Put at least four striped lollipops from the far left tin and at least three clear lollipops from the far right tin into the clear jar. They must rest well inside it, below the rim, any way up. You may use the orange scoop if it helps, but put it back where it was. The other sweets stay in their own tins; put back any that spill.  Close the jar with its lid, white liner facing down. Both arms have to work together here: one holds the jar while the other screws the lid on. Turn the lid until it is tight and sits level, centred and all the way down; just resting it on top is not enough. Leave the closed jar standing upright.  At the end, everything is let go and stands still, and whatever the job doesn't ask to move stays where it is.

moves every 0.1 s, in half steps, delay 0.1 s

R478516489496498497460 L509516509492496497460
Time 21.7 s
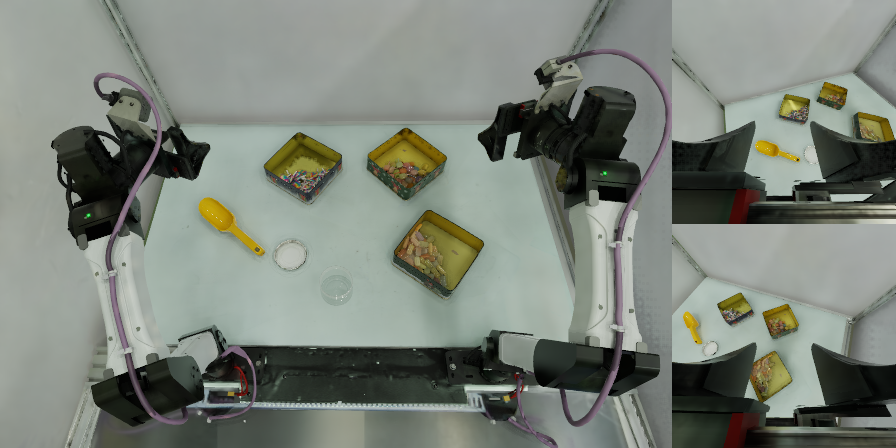C560 R575638385467532589594504534088 L427637380536515592593498464088

R457532477489496495460 L520532518483492494460
R437546466485494492460 L529548525473488491460
R430548456483494490480 L532556528468484488463
R440542457485498490484 L522556528466480488468
R444542459485500490493 L518554530466478488482
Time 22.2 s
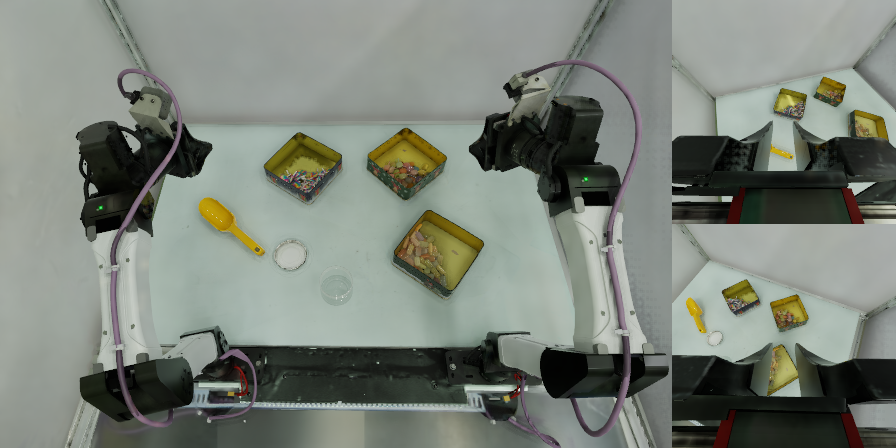C560 R564645381462541583592503540033 L433643383535524590594492466023

R445546461483502492500 L520548528468476490500
R445548461483504492500 L521538526472476489500
R445550461483504492500 L523524525476476489500
R447548460483504492500 L520520528476476489500
R449544462483504492500 L520518532478476489500
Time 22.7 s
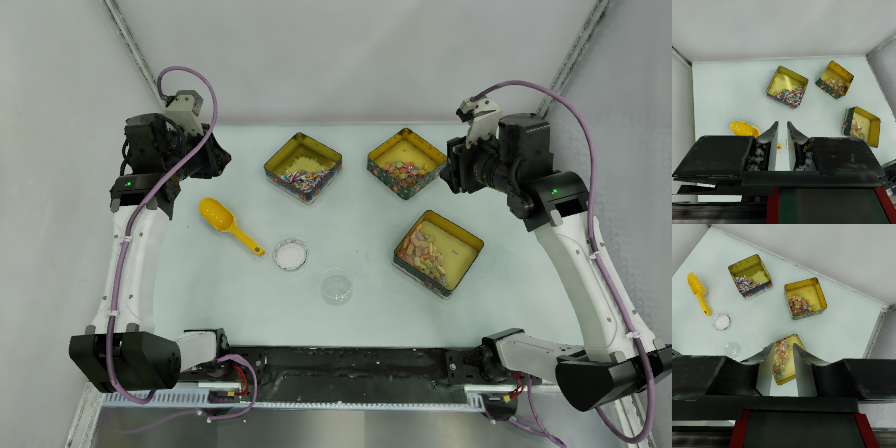C560 R549656373461553575589502546030 L440659389528546584596479480014

R447544462483504492500 L522522531476478489500
R445548465483504492500 L526524529476478489500
R443556467481504490500 L526520529476478487500
R444560469481506490500 L528522531476478487500
R442558469481506490500 L528522531476478487500
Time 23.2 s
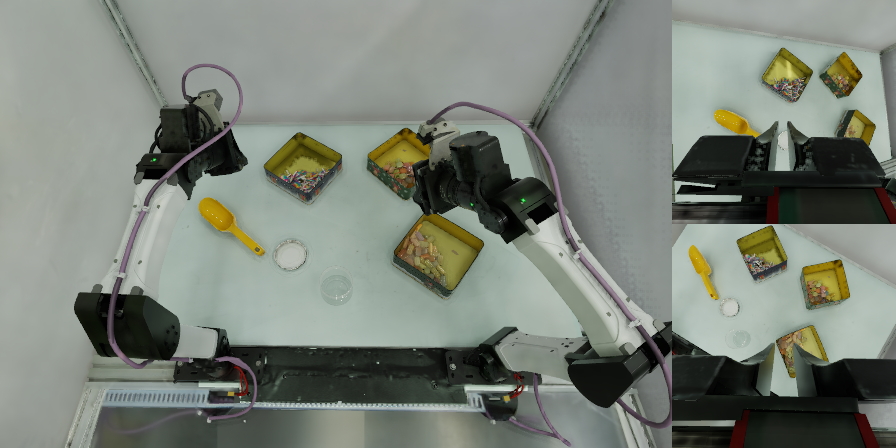C560 R537663365460562568587501550030 L445668394523560577596473492014

R444556469483506490500 L530522530476478487500
R442554469483506490500 L532524530476478487500
R441554467481504490500 L532524530476478487500
R443554467483504490500 L532524530476480487500
R441550467483504492500 L532526530476480487500
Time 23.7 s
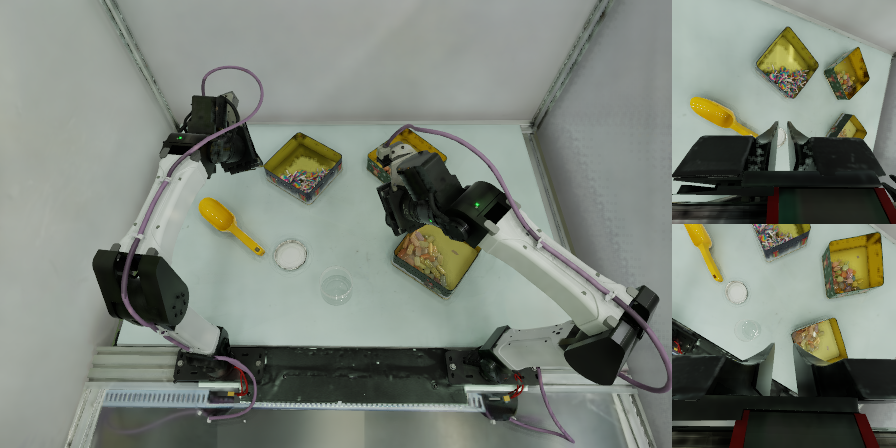C560 R524674358463572558585501553030 L451678399520573566594468507014

R439546467485504492500 L534528530474480487500
R437542468485504494500 L534526528474480487500
R435540468485502494500 L536528528474480487500
R432532468485502494500 L535530526474480487500
R430524471487502496500 L535530526474480489500
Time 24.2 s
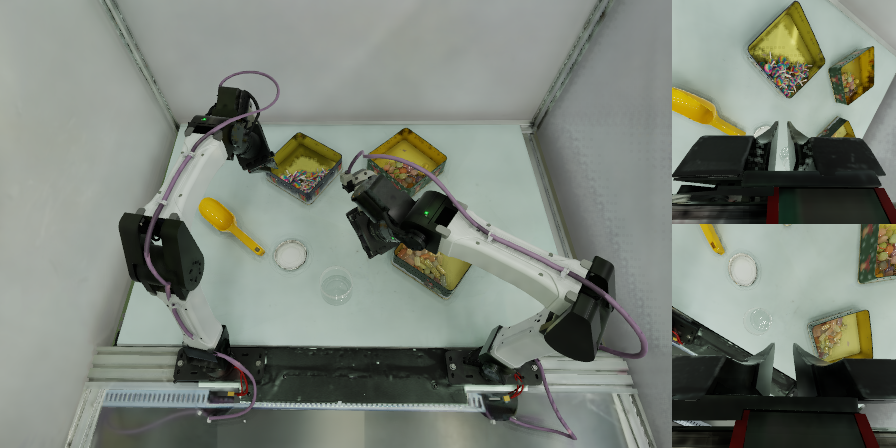C560 R513687350468582547583501555030 L458687404519583553591465522014

R428524471488502498500 L537532526472480489500
R430530469487502496500 L539532525470480488500
R434530470487502496500 L537532524470480488500
R434534470487500496500 L539538523468480488500
R434540470488500498500 L545542521466480486500
